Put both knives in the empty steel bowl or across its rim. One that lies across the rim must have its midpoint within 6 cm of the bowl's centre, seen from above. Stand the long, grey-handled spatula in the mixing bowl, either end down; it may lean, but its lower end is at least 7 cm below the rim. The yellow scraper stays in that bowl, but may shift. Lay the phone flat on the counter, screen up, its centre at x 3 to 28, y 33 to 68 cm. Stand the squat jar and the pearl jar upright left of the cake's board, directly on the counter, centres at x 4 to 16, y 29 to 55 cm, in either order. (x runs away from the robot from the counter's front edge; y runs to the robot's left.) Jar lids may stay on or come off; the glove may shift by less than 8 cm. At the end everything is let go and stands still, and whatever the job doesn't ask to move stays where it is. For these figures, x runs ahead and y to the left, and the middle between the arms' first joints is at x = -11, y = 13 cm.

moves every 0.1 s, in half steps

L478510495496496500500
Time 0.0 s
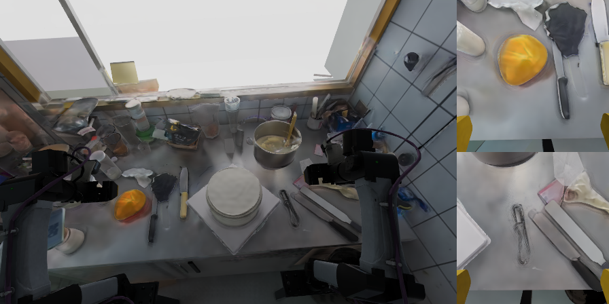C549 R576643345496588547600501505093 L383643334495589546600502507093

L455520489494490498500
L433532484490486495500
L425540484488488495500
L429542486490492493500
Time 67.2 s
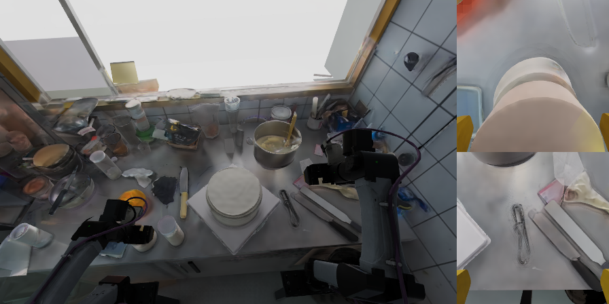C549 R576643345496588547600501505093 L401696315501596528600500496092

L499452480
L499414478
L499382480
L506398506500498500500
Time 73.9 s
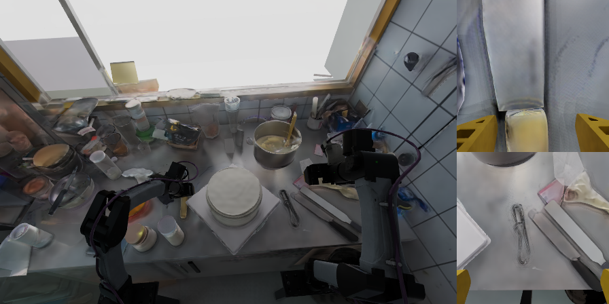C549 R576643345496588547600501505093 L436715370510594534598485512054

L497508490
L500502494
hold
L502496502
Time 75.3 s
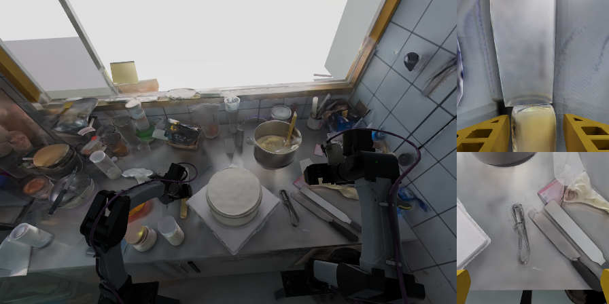C549 R576643345496588547600501505093 L436717369511594532598484513034

L500496500500500500464
L500496500500500500469
L500496500500500500469
L500498500500500500469
L498474502
L496450502
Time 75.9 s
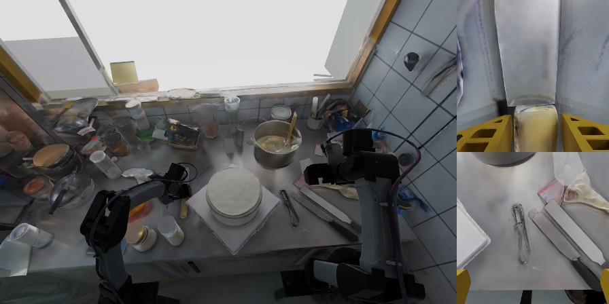C549 R576643345496588547600501505093 L436716369511594532598485513031

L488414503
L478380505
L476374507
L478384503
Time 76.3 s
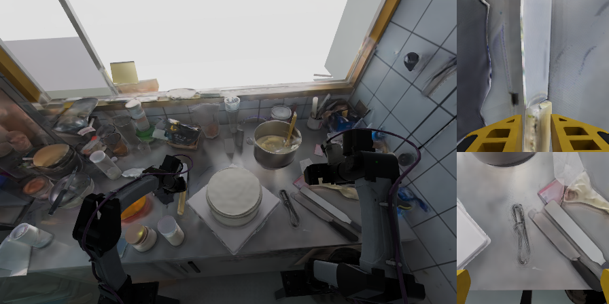C549 R576643345496588547600501505093 L433703372510593534598484515008

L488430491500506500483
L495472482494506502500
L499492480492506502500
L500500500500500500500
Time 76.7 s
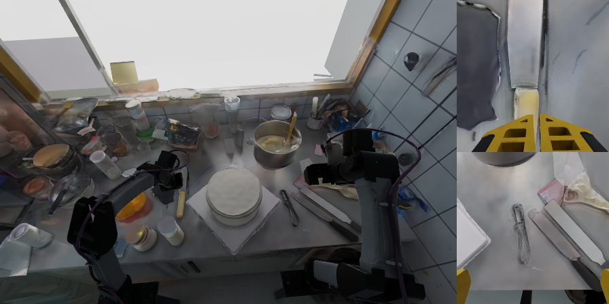C549 R576643345496588547600501505093 L431698371510594533598484515000

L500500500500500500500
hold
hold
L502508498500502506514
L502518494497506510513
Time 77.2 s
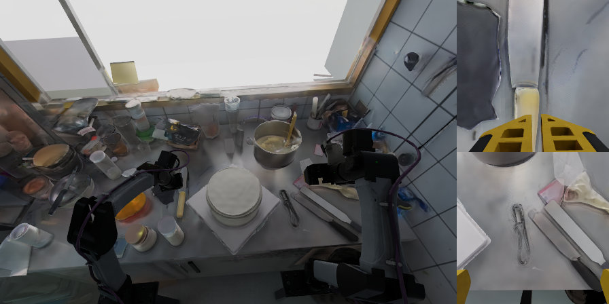C549 R576643345496588547600501505093 L431698371510594533598485515007

L503528490497508516525
L501538488495510522515
L501548484493512526527
L503558480490514530520
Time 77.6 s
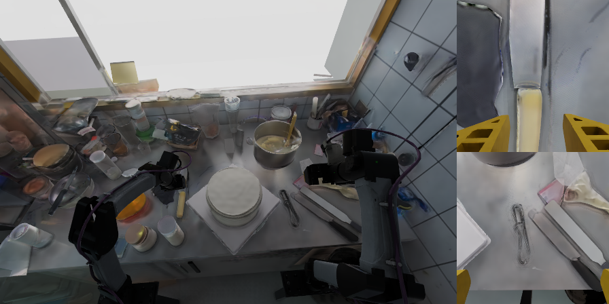C549 R576643345496588547600501505093 L431699371506594533599489512040

L501572482491512526511
L497578484491510522500
L495572488493506518500
L498564496497506514500
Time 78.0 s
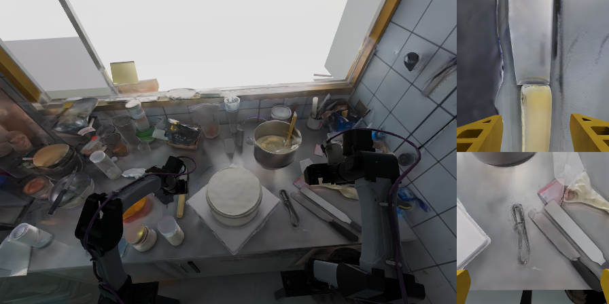C549 R576643345496588547600501505093 L431707368500596529599497510046

L502554500499506510500
L504550500499506510500
L504548500500506508500
L502542498497506510500
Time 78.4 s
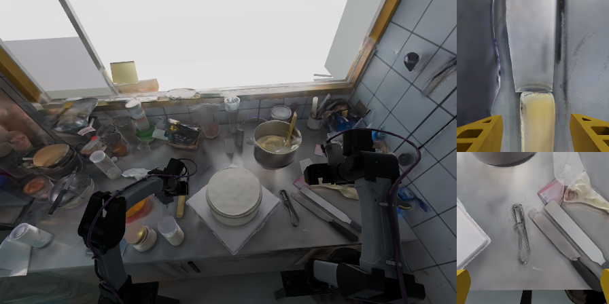C549 R576643345496588547600501505093 L431710369500595530599497510046

L502542496497506510500
L502542494498504508500
L502544494498504508500
L502544492498504508500
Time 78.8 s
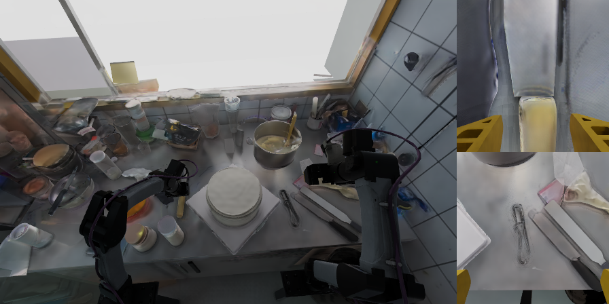C549 R576643345496588547600501505093 L431713370500595531599497510046

L502540494498504508500
L502534492498504508500
L502530492495504510500
L500530492495504510500
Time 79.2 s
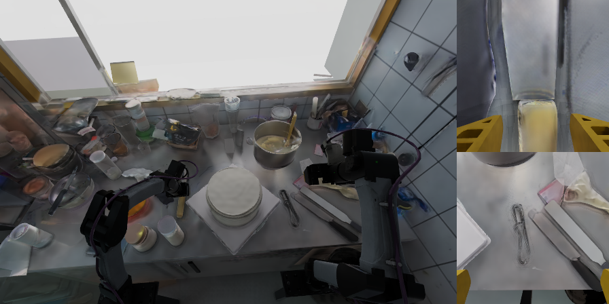C549 R576643345496588547600501505093 L431714370500595531599497510046

L503530490495504510500
L502526492496504508500
L502522492498504508500
L498514496498504504500
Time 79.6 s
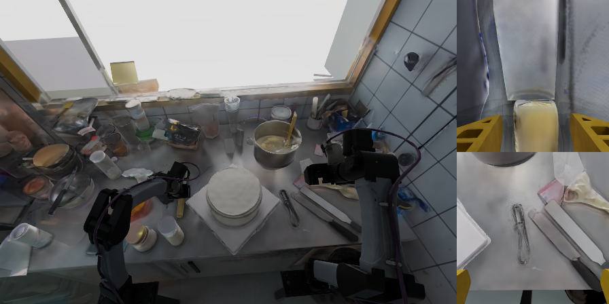C549 R576643345496588547600501505093 L432717369498596529600500508046

L496506498
L496502500
hold
hold
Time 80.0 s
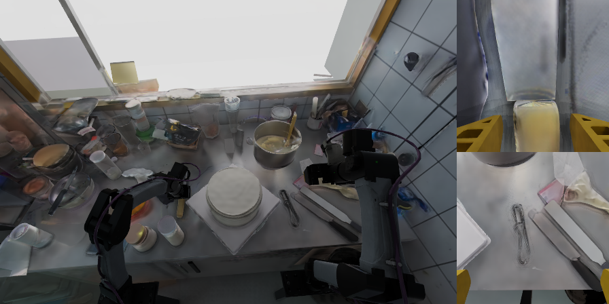C549 R576643345496588547600501505093 L432717369497596529600501507046

hold
hold
hold
L500500500500500500460
L500500498500500500460
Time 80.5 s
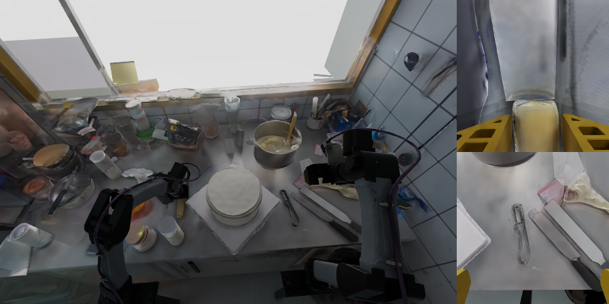C549 R576643345496588547600501505093 L432717369497596529600501507032

L502500498500500500468
L500500500500500500468
L500500500500498500468
L498476500
L498454500
L488418501
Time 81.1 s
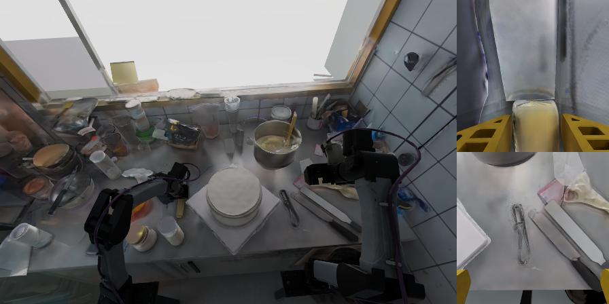C549 R576643345496588547600501505093 L432717368497596529600501507032

L480380505
L478366507
L475364509508500496490
L482392505506500496490
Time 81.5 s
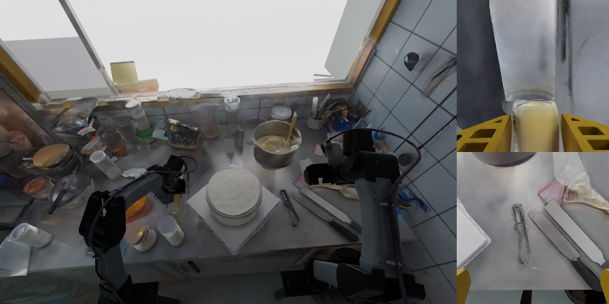C549 R576643345496588547600501505093 L429705370496596528600502507032

L488424497
L494446496
L496452496
L500452502506500496490
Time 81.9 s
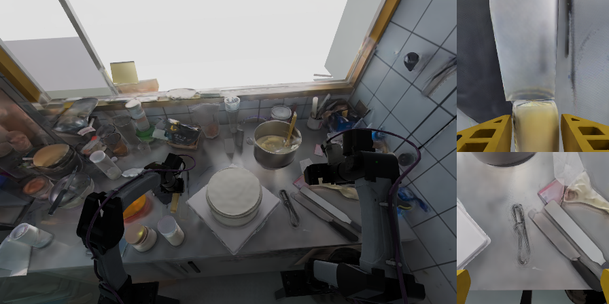C549 R576643345496588547600501505093 L428704368495597526600503507032

L500450506508500494490
L502452508508500494490
L502458508508500494490
L504476504504500496490
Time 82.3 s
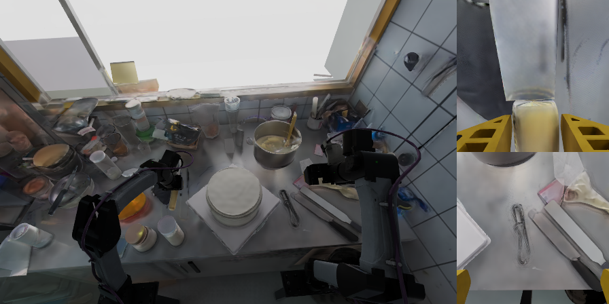C549 R576643345496588547600501505093 L428697370496595530600502507032

hold
L502510496
L502510498
L502510500
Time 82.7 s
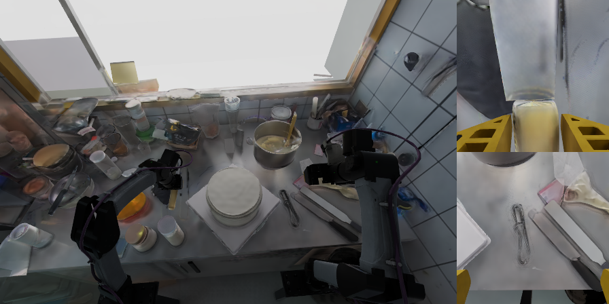C549 R576643345496588547600501505093 L428696369497595530600501507032

L502510500
L502510500
L502510500
L500510500
L500510500
L500508500
L476498495
L453486487500500500490
L429474482
